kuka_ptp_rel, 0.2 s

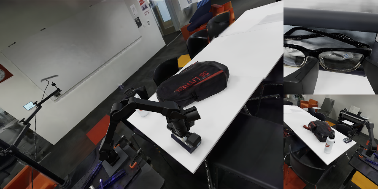R joints -39 139 97 -52 -6 -32, 340 -253 50, 1 13 -99, -12 -98 -13, 51. Camera 69 -692 690, 36 82 -45, 67 -56 -48

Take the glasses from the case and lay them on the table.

PTP_REL {A1 0.00, A2 -0.08, A3 -0.13, A4 0.06, A5 0.00, A6 0.00}
GRIP(46.4)
